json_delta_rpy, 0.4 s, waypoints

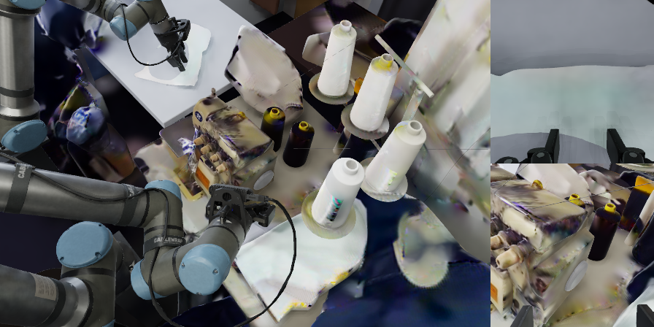R 351 -467 246, 73 37 -58, 55 -81 18, 87. L 638 204 25, 22 -26 -94, -76 -65 0, 46. Camera 52 -721 1011, 39 36 -84, 74 -67 6

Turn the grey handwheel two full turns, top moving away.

{"right": {"position": {"x": 0.3, "y": -0.9, "z": 0.5}, "rotation": {"roll": 0.0, "pitch": 0.0, "yaw": -0.2}}, "left": {"position": {"x": 0.0, "y": 0.0, "z": 50.0}, "rotation": {"roll": 0.0, "pitch": -0.1, "yaw": 0.5}, "grip": 0.60}}
